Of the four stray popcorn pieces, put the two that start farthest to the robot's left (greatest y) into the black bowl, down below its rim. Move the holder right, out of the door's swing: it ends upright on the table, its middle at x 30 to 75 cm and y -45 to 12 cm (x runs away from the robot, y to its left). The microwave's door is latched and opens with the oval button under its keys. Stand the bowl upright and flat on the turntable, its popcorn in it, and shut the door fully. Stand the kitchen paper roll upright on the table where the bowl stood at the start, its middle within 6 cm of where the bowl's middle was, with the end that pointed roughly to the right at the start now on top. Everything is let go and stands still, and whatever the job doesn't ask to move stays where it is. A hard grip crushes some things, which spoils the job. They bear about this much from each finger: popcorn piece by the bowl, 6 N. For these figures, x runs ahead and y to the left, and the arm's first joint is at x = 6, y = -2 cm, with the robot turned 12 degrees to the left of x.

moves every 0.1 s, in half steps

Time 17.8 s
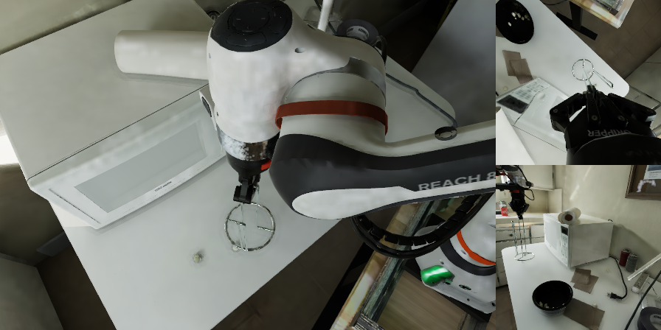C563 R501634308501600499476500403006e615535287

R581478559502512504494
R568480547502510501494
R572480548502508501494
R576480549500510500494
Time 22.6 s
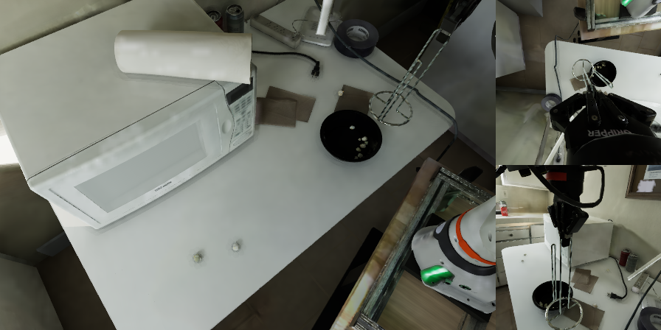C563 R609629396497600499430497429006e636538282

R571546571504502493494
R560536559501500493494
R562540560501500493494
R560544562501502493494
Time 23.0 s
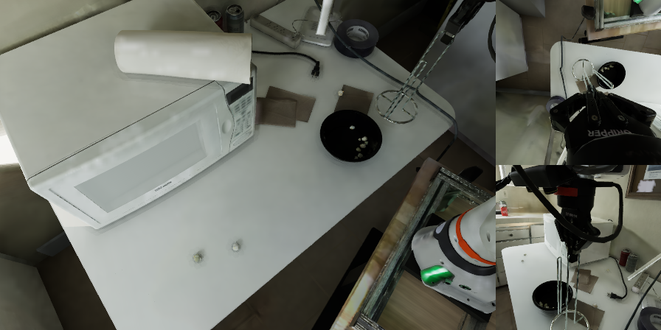C563 R617636403498600499429498430006e634537288

R558544562502502494494
R547548550
R532548540
R517532530
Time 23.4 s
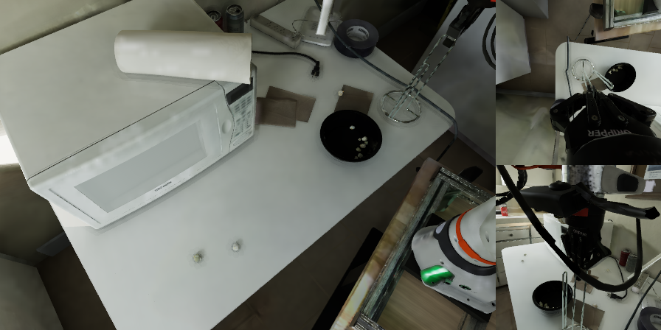C563 R623643408500600500428499430006e631536295

R509518523
R507516519
R506518518
R506526515
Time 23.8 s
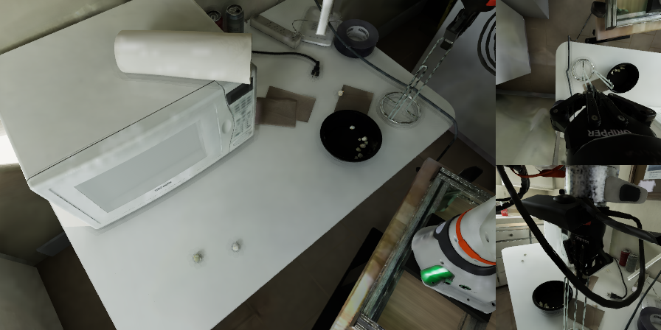C563 R624646409500600500428500430006e629536297

R505532512
R504526511
R504518508
R502510510
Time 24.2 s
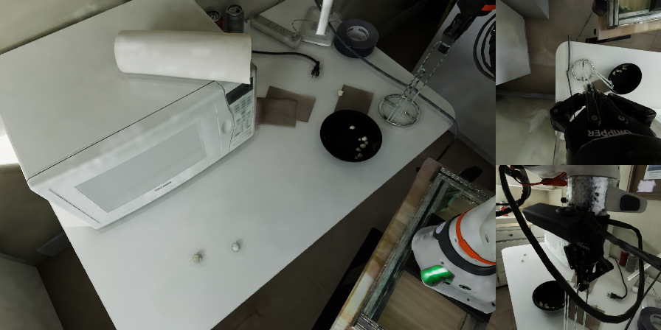C563 R624649409501600499428500430006e628536299

R501504508
R502504507502500501540
R502504507502500501540
R502504507502498501540
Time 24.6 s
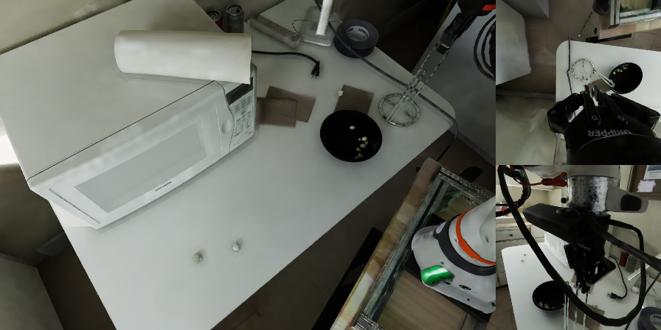C563 R624649410500600500428500431021e628536299

R499504504500498500532
R497504503500500500523
R496504502498500499515
R497504500498500499506
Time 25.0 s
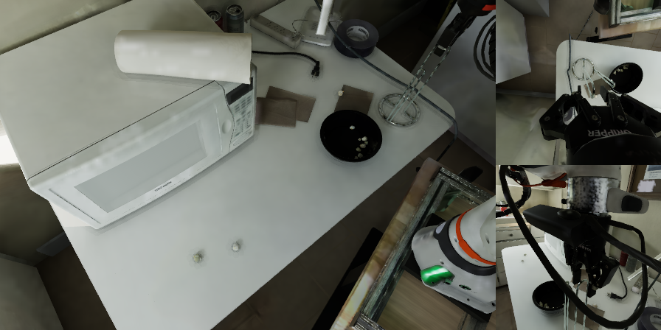C563 R624649410500600500429500430050e628536300

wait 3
R502496501
R502496501
R502496501
hold
R500466500
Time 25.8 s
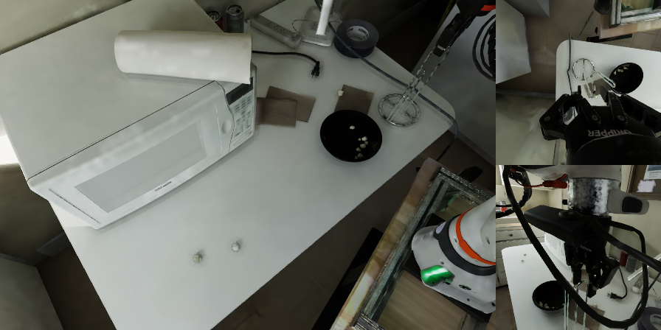C563 R624649410500600500429500430050e628536300

R501434498
R501410496
R498396490
R499422486
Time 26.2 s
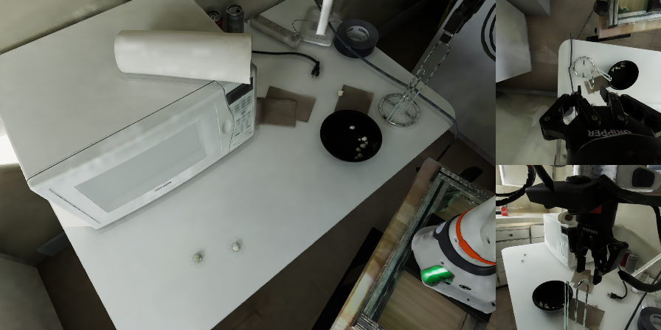C563 R624639412499600501429500430050e629536298

R503452484
R504478483
R507492482
R506494484497502495500
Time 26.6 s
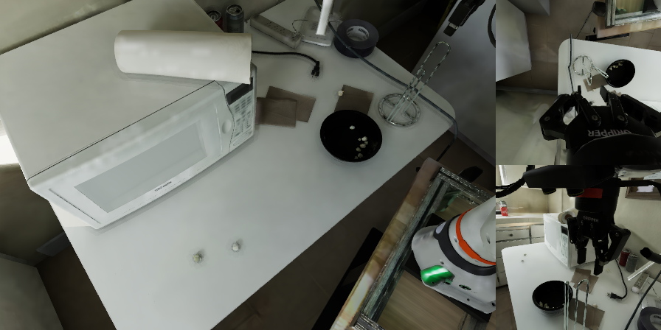C563 R623635412498600501429499430050e630536296

R507494485497502495500
R508494488
R508494491
R505496494
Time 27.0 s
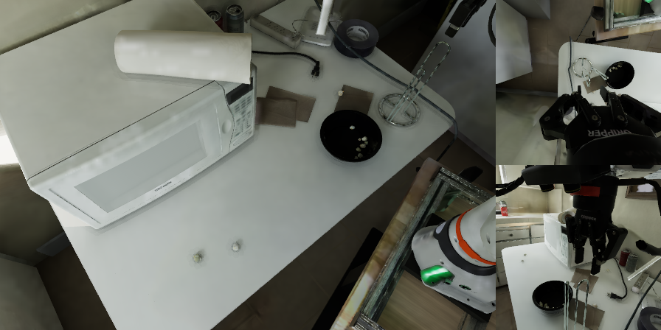C563 R624635411500600500428500430050e631536295

R504498495
hold
hold
hold
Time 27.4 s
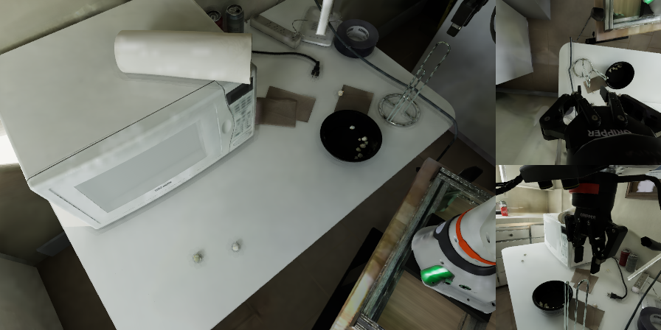C563 R624634410500600500428500431050e631536294

R498504499
R498504499
R498504499
hold
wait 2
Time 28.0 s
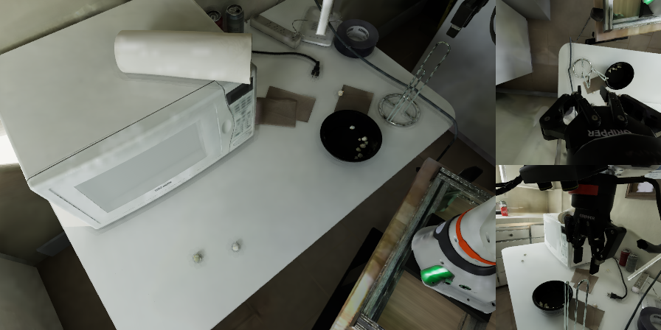C563 R624634410500600499428500430050e631536294

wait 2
R477502483502500501494
R453502466502500501494
R451502461
R442500454
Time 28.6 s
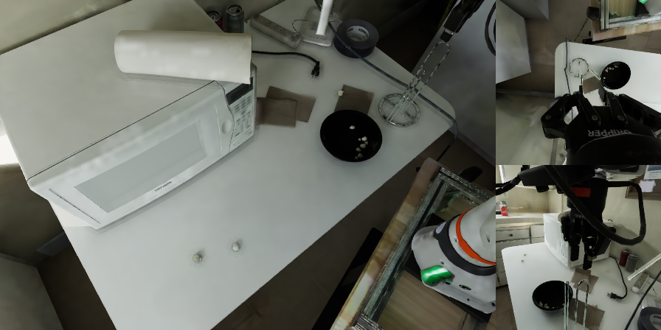C563 R619635406500600499428499430043e631536292

R439500445503504500500
R431502439
R446502449
R445504448
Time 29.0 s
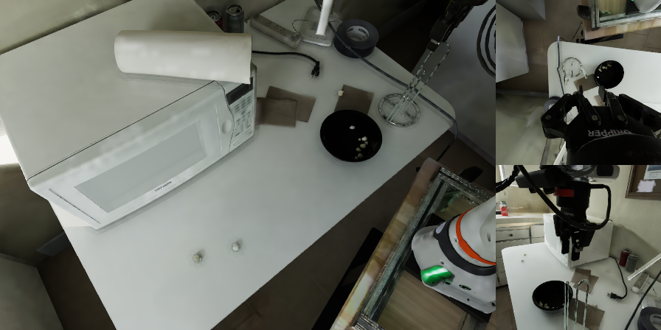C563 R609635399501600499428500431043e633537286

R440506447
R431510442
R442508454
R439510451503502503500
